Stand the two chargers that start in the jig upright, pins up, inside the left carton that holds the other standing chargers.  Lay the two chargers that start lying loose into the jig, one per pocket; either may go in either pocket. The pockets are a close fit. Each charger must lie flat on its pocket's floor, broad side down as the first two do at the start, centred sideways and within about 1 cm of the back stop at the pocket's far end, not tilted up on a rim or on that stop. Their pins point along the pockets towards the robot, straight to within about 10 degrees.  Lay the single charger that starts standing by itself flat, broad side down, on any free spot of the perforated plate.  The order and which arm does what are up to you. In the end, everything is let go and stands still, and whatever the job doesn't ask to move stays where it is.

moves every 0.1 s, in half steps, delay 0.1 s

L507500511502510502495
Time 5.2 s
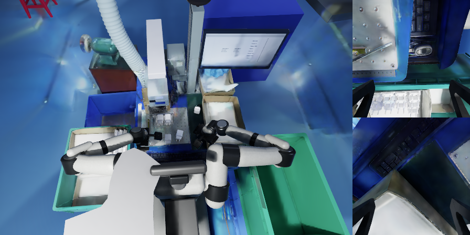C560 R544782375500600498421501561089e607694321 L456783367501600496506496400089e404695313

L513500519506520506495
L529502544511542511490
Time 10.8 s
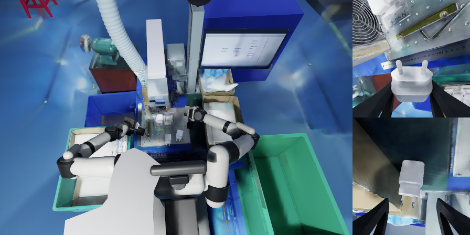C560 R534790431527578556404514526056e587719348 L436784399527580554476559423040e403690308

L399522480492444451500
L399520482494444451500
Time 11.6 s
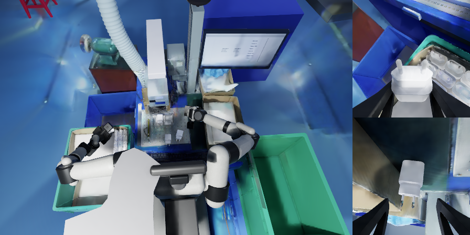C560 R534790431527578556404514526056e587719348 L395791394530564571572534440040e400698304

L435578485493452453500
L457604491495456454500
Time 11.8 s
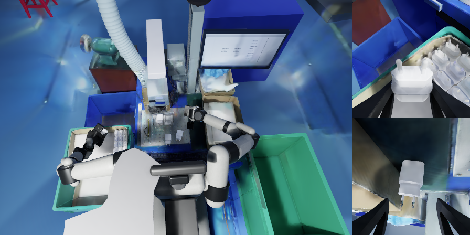C560 R534790431527578556404514526056e587719348 L385795393525561576586521454040e400702305

L483610493495470464500
L496602494496482476500
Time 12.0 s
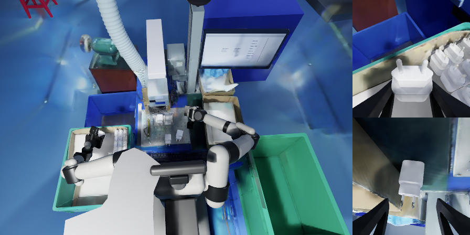C560 R534790431527578556404514526056e587719348 L380805392522558578594508467040e400711307

L502566500499490488500
L506540502500496494500
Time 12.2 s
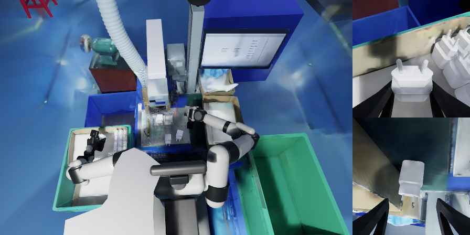C560 R534790431527578556404514526056e587719348 L379814391521558579596502472040e402719308

L508516503
L502502504
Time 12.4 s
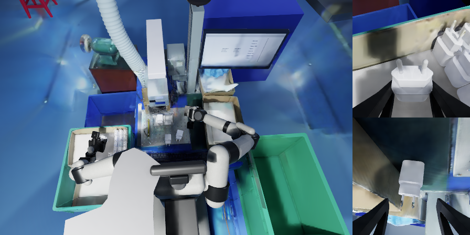C560 R534790431527578556404514526056e587719348 L379818391521558579597501474040e402722309

L504498502
L504498502
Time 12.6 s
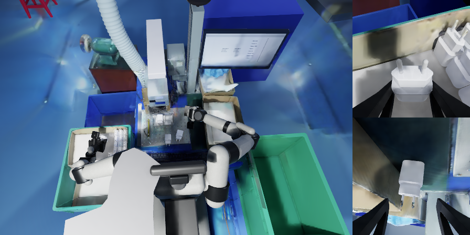C560 R534790431527578556404514526056e587719348 L379818391521558579597501474040e403722309

L504498502
L504498502
L504498502
hold
